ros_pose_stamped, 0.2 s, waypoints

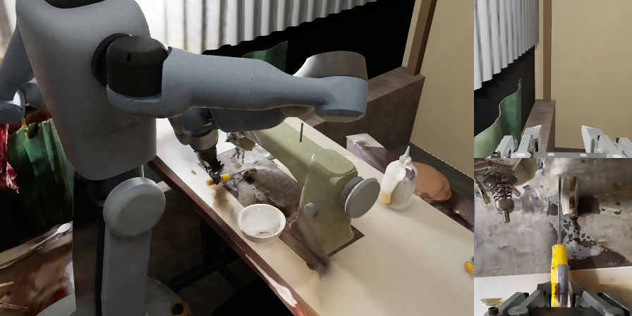R 256 -50 25, 28 19 -94, -6 -97 -22, 17. L 514 286 133, 98 7 -21, 7 -100 0, 42. Camera -339 -950 909, 48 64 -60, 80 -59 0
right_pose: {position: {x: 0.2555, y: -0.0500, z: 0.0250}, orientation: {x: -0.984, y: 0.047, z: -0.139, w: 0.103}}
right_gripper: {position: 0.0171}
left_pose: {position: {x: 0.5136, y: 0.2858, z: 0.1333}, orientation: {x: -0.776, y: -0.026, z: -0.630, w: 0.022}}
left_gripper: {position: 0.0417}

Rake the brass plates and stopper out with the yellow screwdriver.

right_pose: {position: {x: 0.2525, y: -0.0684, z: 0.0251}, orientation: {x: -0.982, y: 0.065, z: -0.139, w: 0.107}}
right_gripper: {position: 0.0000}
left_pose: {position: {x: 0.5137, y: 0.2858, z: 0.1334}, orientation: {x: -0.776, y: -0.026, z: -0.630, w: 0.023}}
left_gripper: {position: 0.0421}
